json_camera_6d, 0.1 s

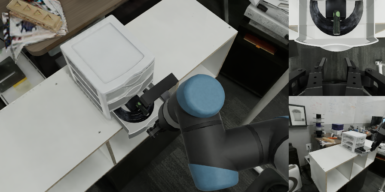R 49 75 744, -17 27 95, 76 -58 30, 30. Camera 785, 1 -45 -89
{"arm": {"position": [0.049, 0.075, 0.744], "rotation": [-0.627, -0.772, 0.105, 0.760, -0.576, 0.302], "gripper": 0.030}}

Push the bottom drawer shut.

{"arm": {"position": [0.053, 0.081, 0.749], "rotation": [-0.624, -0.775, 0.100, 0.761, -0.574, 0.303], "gripper": 0.030}}
